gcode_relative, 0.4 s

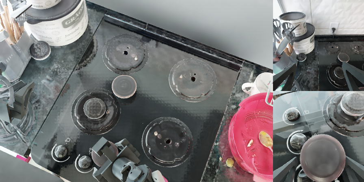R 301 10 32, 19 64 -75, 95 -30 -1, 89. L 340 250 301, 93 0 -37, 0 -100 0, 89. Camera 166 -144 1013, 35 15 -93, 40 -91 0

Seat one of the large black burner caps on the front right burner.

T1 G91 G1 X1.2 Y5.5 Z0.5
T2 G91 G1 X0.0 Y0.0 Z0.0 A0.0 B0.0 C0.0 S88.9
